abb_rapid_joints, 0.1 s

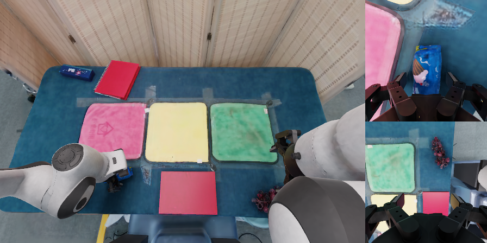R joints 0 -41 1 -153 -1 113 46, 337 -250 325, 4 -2 -100, -100 -1 -4, 85. L joints 33 10 -26 -163 28 171 3, 348 246 21, 0 0 -100, -93 -37 0, 72. Camera 264 -34 761, 40 3 -91, 3 -100 -2
T_ROB_R: MoveAbsJ [0.3,-41.4,0.6,-152.6,-0.9,113.2,45.7], vmax, fine, tool0;
T_ROB_R: g_MoveTo 84.9;
T_ROB_L: MoveAbsJ [33.0,10.1,-26.2,-162.8,27.5,170.6,2.9], vmax, fine, tool0;
T_ROB_L: g_MoveTo 71.8;

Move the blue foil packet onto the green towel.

T_ROB_L: MoveAbsJ [32.8,10.1,-26.1,-162.7,27.7,170.6,2.8], vmax, fine, tool0;
T_ROB_L: g_MoveTo 72.0;
